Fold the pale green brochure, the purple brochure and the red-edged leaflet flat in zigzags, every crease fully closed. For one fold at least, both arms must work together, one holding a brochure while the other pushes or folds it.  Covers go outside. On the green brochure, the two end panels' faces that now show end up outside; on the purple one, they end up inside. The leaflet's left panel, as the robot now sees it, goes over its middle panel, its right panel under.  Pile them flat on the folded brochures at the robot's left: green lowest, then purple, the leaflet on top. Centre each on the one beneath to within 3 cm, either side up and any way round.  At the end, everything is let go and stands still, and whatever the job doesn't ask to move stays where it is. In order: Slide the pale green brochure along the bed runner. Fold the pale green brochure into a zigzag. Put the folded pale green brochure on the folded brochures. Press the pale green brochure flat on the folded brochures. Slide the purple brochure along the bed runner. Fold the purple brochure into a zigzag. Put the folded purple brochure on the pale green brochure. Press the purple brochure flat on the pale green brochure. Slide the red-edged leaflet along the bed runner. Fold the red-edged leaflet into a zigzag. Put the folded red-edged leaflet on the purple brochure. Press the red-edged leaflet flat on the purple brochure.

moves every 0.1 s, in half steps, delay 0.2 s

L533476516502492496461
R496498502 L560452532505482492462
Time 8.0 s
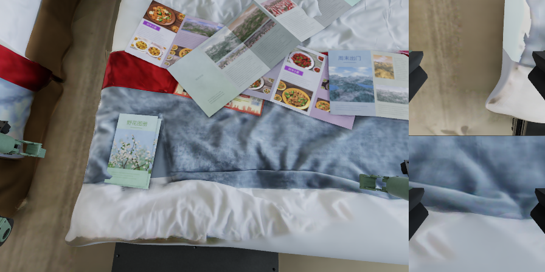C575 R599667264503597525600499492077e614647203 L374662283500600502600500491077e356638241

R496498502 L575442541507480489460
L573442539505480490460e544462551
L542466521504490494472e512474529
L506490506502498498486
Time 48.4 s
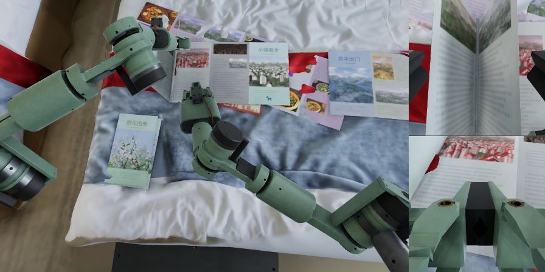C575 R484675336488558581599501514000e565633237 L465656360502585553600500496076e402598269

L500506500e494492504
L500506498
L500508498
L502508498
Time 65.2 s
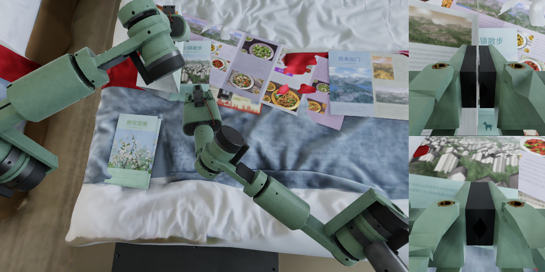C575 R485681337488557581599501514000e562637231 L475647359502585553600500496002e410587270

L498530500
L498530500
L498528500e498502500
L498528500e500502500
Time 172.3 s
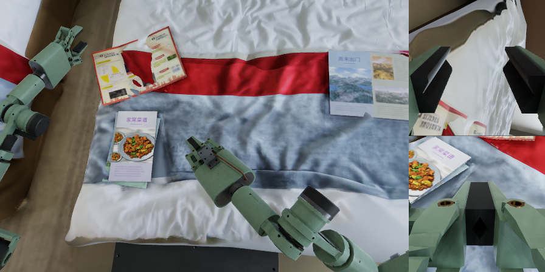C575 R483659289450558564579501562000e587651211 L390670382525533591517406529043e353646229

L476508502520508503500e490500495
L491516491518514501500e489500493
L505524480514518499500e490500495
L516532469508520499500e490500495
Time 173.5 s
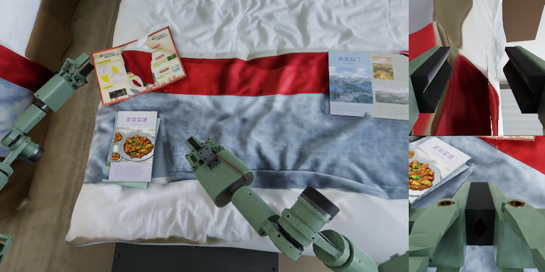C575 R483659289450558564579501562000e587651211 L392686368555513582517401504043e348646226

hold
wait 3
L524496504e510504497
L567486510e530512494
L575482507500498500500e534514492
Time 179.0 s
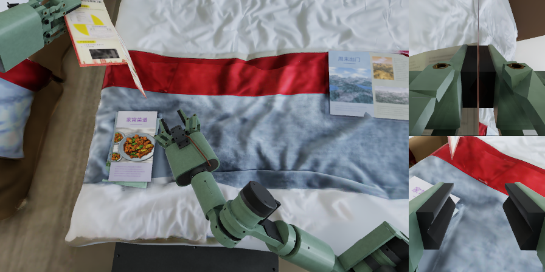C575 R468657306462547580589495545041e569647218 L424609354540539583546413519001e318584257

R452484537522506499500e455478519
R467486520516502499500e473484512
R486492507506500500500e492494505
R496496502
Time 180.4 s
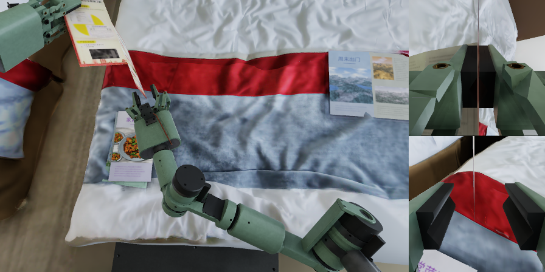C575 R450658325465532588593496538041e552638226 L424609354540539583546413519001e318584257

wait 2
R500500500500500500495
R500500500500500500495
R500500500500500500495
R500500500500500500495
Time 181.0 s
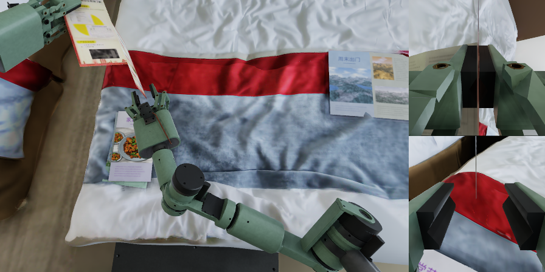C575 R449658326465532588592496538038e552638226 L424609354540539583546413519001e318584257

R500500500500500500495
R500500500500500500495
R500500500500500500495
R500500500500500500495
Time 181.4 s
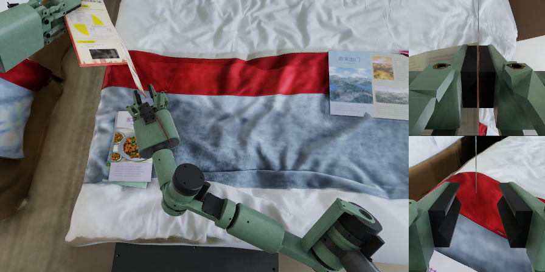C575 R449658326465532588592496538031e552638226 L424609354540539583546413519001e318584257

R500500500500500500495
R500500500500500500495
R500500500500502500495
R500500500500500500495
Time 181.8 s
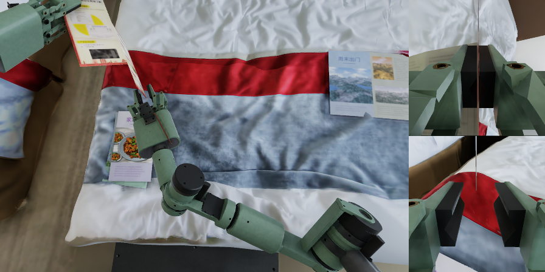C575 R449658326465532588592496538024e552638226 L424609354540539583546413519001e318584257

R500500500500500500495
R500500500500500500495
R500500500500500500495
R500500500500500500495
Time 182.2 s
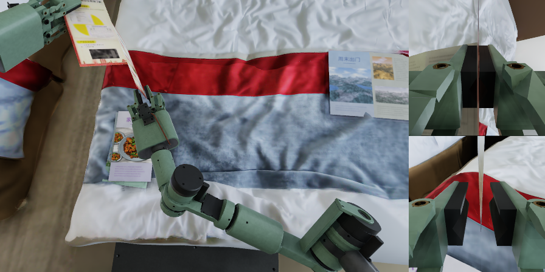C575 R449658325465532588592496538017e551638226 L424609354540539583546413519001e318584257

R500500502500500500495
R500500502500500500495
R500500500500500500495
R500500500500500500495
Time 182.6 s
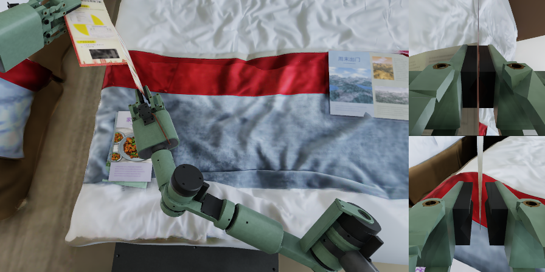C575 R449658325465532588592496538009e551638226 L424609354540539583546413519001e318584257

hold
hold
hold
hold
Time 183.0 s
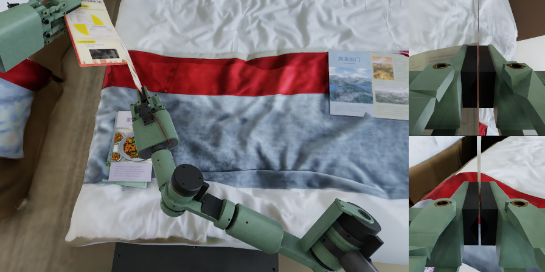C575 R449658325465532588592496538001e551638226 L424609354540539583546413519001e318584257

R512500503502500498500
R523498509504500494500
R527498512503500492500
R527498512502500494500
R527498512502502494500
R527498510504502494500
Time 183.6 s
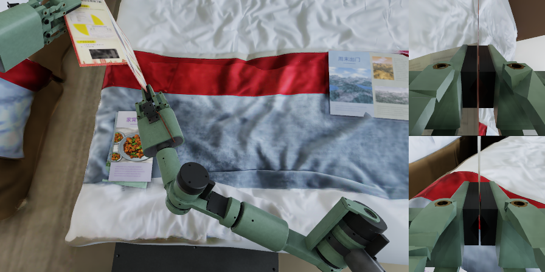C575 R453658327466532589592491538001e554638227 L424609354540539583546413519001e318584257

R527496510504500494500
R521496509502500494500
R519494509502500494500
R521490509504500494500
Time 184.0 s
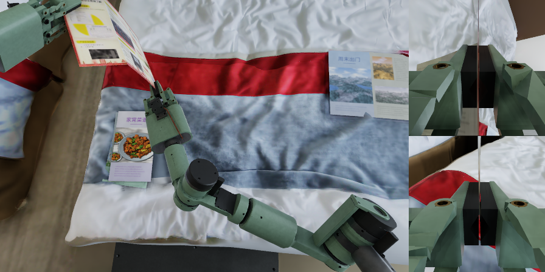C575 R458658329468531589592486538001e558638228 L424609354540539583547414518001e318584257

R525488510504500494500
R525488510504500494500
R525488510503500492500
R523486511503500492500
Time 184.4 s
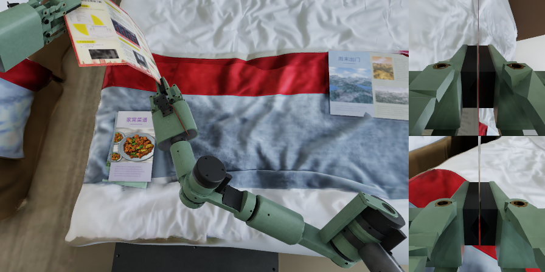C575 R463656331470531590591481537001e561638230 L424609354540539583547414518001e318584257

R525486510504500494500
R516492507
R533466516505500486500
R558436524510500475500
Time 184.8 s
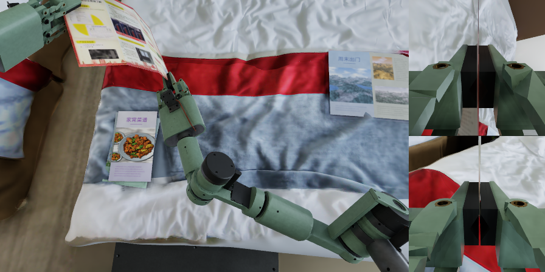C575 R468653333471531591590476537001e565637232 L424609354540539583547414518001e318584257

R556414524512502473500e522478527
R539406517512500473500e506478524
R519404509510500473500
R504400504512500471500
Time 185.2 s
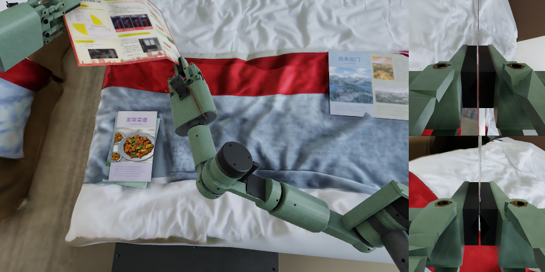C575 R478640337477529593584457534001e569633238 L424609354540539583547414518001e318584257

R482398493512500473500e449468517
R465402484512500471500e428474505
R440420474512500471500
R428434473512500469500
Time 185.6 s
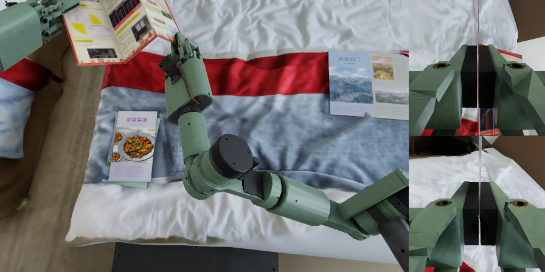C575 R478618337483525595573438529001e563625243 L423609354539539583547414519001e318584257

R442458476511498477500
R465482484505498488500e454512469
R473496490503500490500e457522461
R471500488503500492500
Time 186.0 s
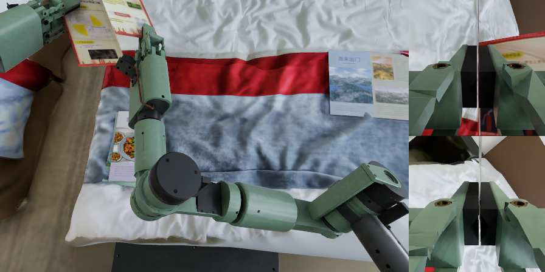C575 R465606332486520597560424525001e548618244 L423610354539540583547414520001e318584257

R473494488505500490500
R473494488503500490500
R475494490503500490500e468506476
R475502492503500490500e470512470
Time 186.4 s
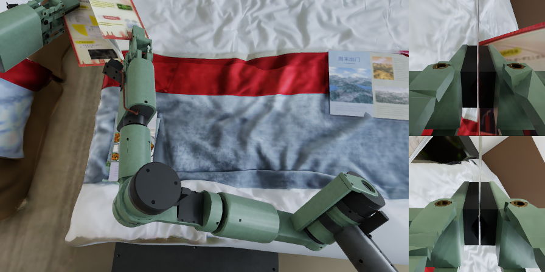C575 R460606330488518597555419522001e541620239 L423610354539540583547414519001e318584257

R475510490503500492500
R475510488503498490500
R475508490503498490500
R475508490505500490500e474504476
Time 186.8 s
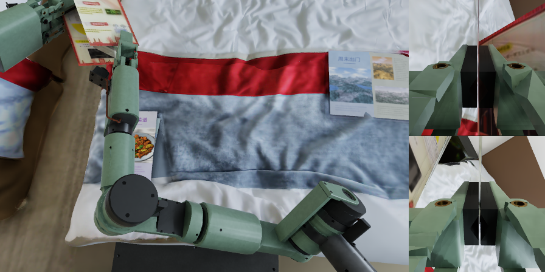C575 R455606328489517598549415520001e535621235 L423610354539540583547414519001e318584257

R475510490505500490500e472504476
R479508491503500492500
R492498497502500494517
R500490500500500498517
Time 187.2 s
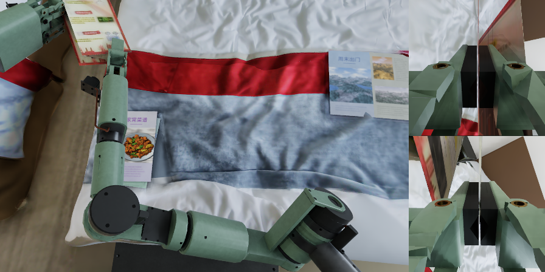C575 R450609326490515598542411518001e531621232 L423610354539540583546414519001e318584257

R503492490500500500513
R503494478
R502496472
R502498472
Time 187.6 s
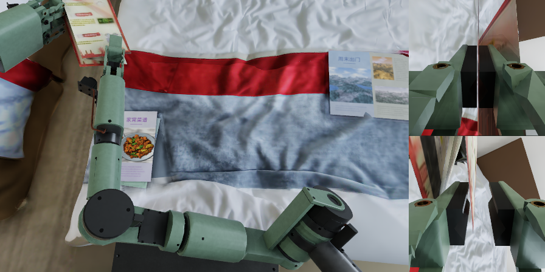C575 R450607325490514599541410517016e531620232 L423610354539540583547414519001e318584257

R502498472
R504496472
R504496472
R502498474
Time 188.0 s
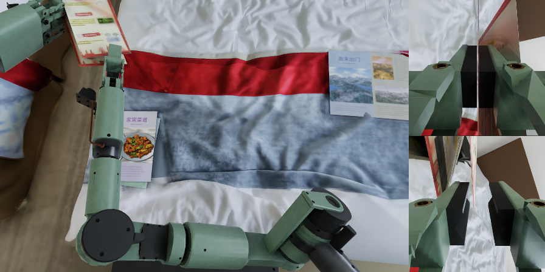C575 R451606319490514599541410517016e531621232 L423610354539540583547414519001e318584257

R536476494500500500496
R573452513
R588446520500500500495
R588448520500500500495e549516515
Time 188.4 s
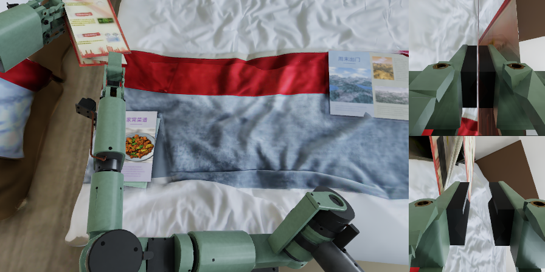C575 R455602315489514598541410517015e534622233 L423610354539540583547414519001e318584257

R588446520500500500495e543518507
R590448520500502500495
R551472511500502500495
R514492503
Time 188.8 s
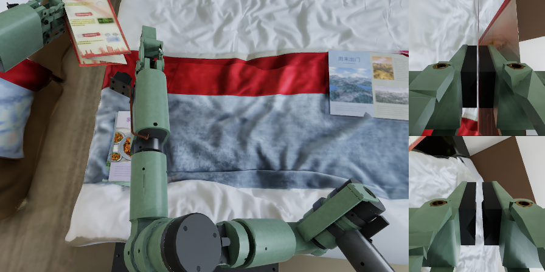C575 R473591319489514598540410517003e544624237 L423610354539540583547414519001e318584257

hold
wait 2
R500500500500500500509 L506508498500502498500e498508496
L519526491500508498500e499526492
L539552481500516498500e503552484
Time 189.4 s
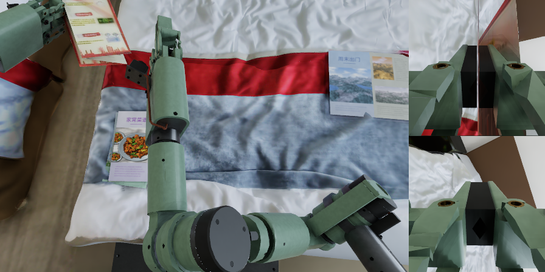C575 R478588321491514599541410517000e547623239 L423610354539540583547414519001e318584257

L552578470498522496500e504576474
L555600458497524492500e505594460
L550614445499524490500e504606444
L542626433499524492500e503612426
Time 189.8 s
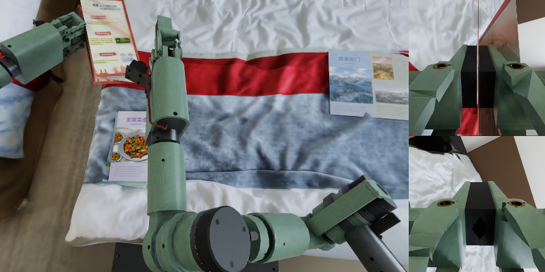C575 R478588320490514599541410517000e547623239 L433621349552538577546412513001e319597252

L531630422499524492500e502612408
L514632413499520490500e499606392
L498628408499516492500e498592384
L488620407500512494500e498576382
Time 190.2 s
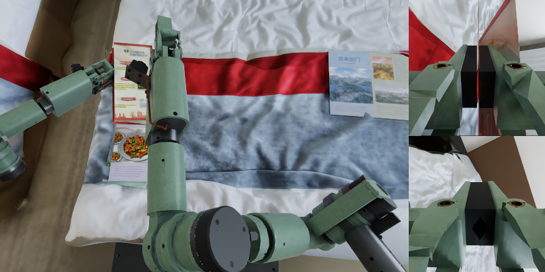C575 R478588320490514599541410517000e547623239 L441646335567533566542409503001e319619236

L482606409498508494500e498560388
L478586417500508498500e499544400
L480566435e499528422
L487538461e501514454
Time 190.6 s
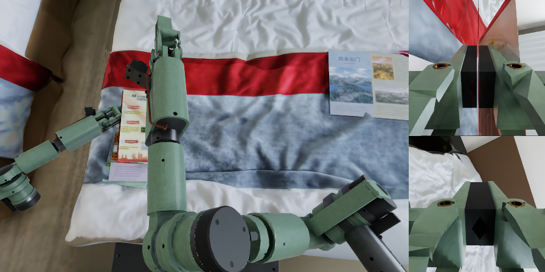C575 R478588320490514599541410517000e547623239 L439669316574530560538408498001e319634214

L495516484e499504482
L498504498
hold
hold
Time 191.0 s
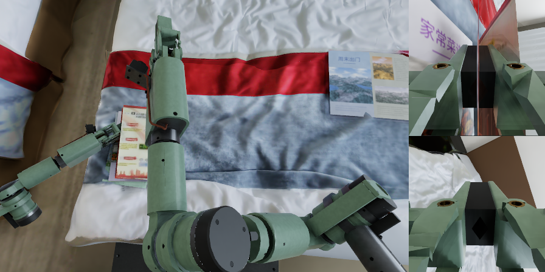C575 R478588320490514599541410517000e547623239 L437676309575530559538407500001e319638204

hold
R496516502494498502500e502502498
R482558507482496505500e497510490
R464614506467492510500e493518480
R450662495449490517500e490524471
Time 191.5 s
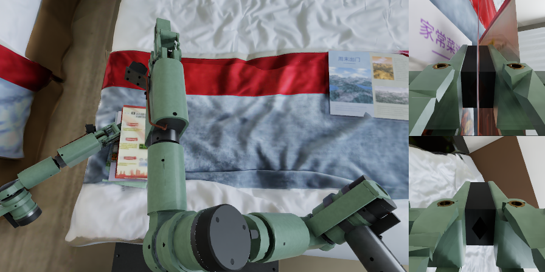C575 R477591321489517598541411520000e547624238 L437676309575530559538407499001e319638204

R442694478437490522500e488528465
R433708454432492529500e487530459
R431700428428496531500e487530459
R430686408426498533500e485528457
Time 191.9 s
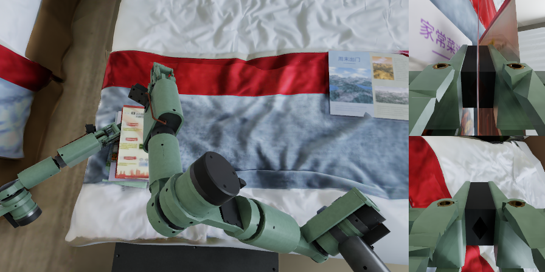C575 R466627318478551583551433554000e545629232 L437676309575530559538407499001e319638204

R433652400432500533500e489524461
R443620404442502528500e492522464
R455582421455504523500e492516472
R473546450473502514500e495508482
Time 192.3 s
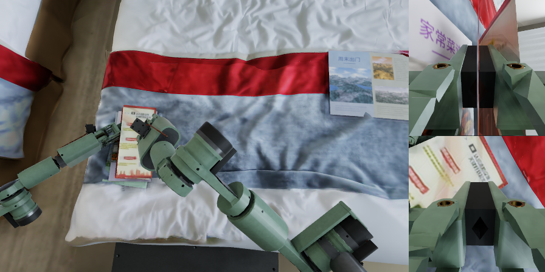C575 R452663299462578549561482577000e543634224 L437676309575530559538407499001e319638204

R491516483488500505500e498502494
R498504498
hold
hold
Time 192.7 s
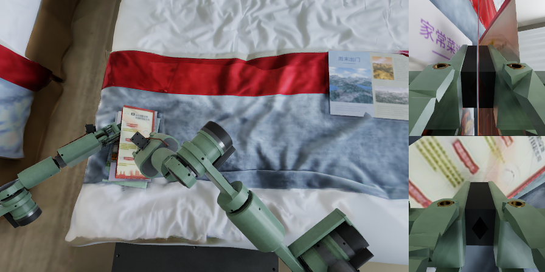C575 R448672291455582535563501578000e542636221 L437676309575530559538407499001e319638204

hold
L502498500500502498518
L500496500500502498518
L498498500500500500515
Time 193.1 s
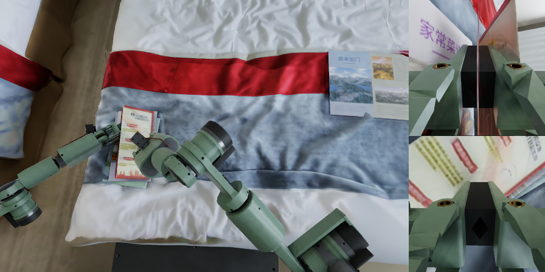C575 R448672291455582535563501578000e542636221 L437676309575530559537407499002e319638204

hold
hold
hold
hold
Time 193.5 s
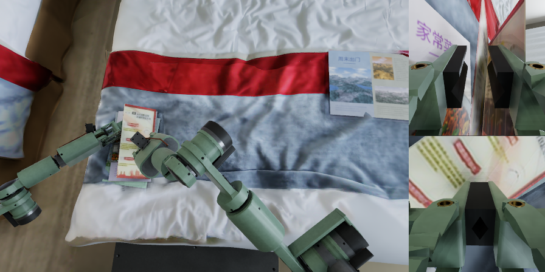C575 R448672291455582535563501578000e542636221 L437676309575529559537407499017e319638204

hold
R500504500
R500506500
R500504500e524494526
R500504500e528492532
R502504502
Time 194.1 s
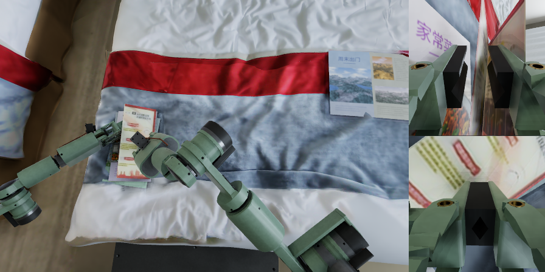C575 R447672290455582535563502578000e542636221 L437676309575529559537407499017e319638204

R502504502
R500504500
R500504500e515494517
R502506500e519494521
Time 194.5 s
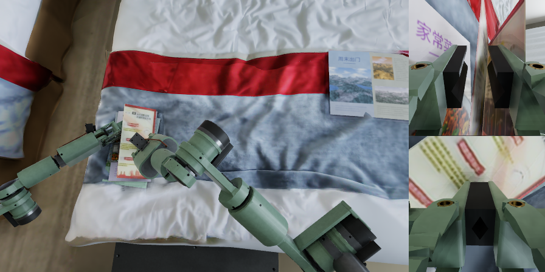C575 R447673290455582535563501578000e545635225 L437676309575529559537407499017e319638204

R502506502
R500504500
R500504500
R502506500e511496511
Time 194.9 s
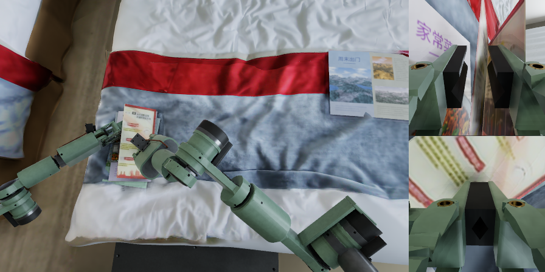C575 R447674290455582535563501578000e548635227 L437676309575529559537407499017e319638204

R500506500e513496513
R502502504
R502502500
R500504500
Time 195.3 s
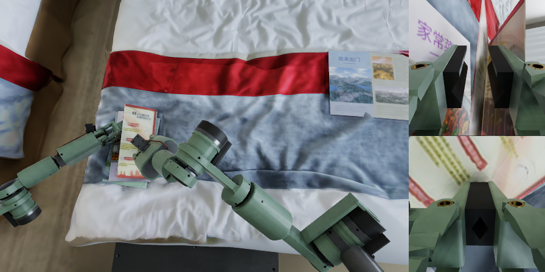C575 R447675290455582535562502578000e549634228 L437676309575529559537407499017e319638204

R500506502
R500506500e509496509
R502504500e511496511
R500500500
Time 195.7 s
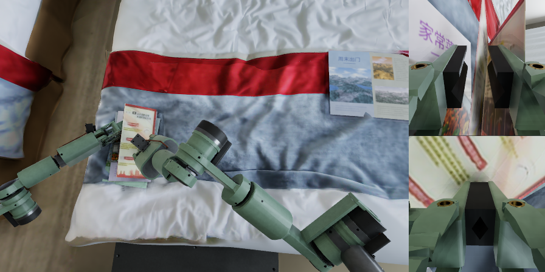C575 R446675290455582535563501578000e549634229 L437676309575530559537407499017e319638204

R500500500
hold
hold
L455488491e469480480
L380462472e410434450
